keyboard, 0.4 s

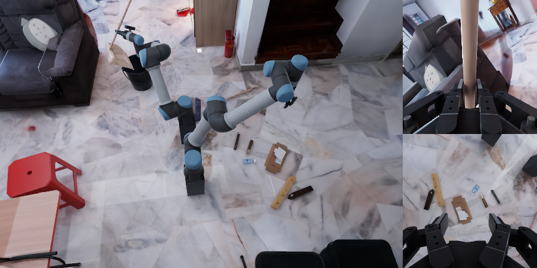R 448 1065 892, -5 100 -3, -67 -1 74, 60. L -720 1295 1881, -77 14 62, 57 60 57, 17. Camera 1971, 0 84 54, 100 0 0

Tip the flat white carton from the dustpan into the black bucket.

L> x17
